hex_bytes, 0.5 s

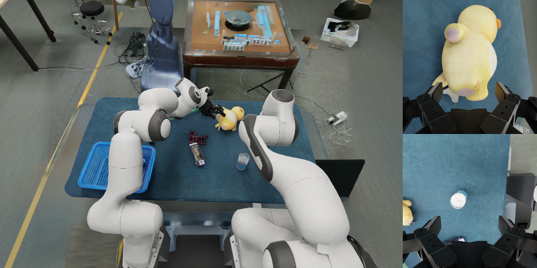R 266 838 511, 0 100 4, -4 4 -100, 85. L 123 1054 841, 68 72 -12, 66 -68 -33, 78. Camera 1157, 1 83 56, 100 -2 0

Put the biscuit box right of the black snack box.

8008008008008008000007EE806655800800800148
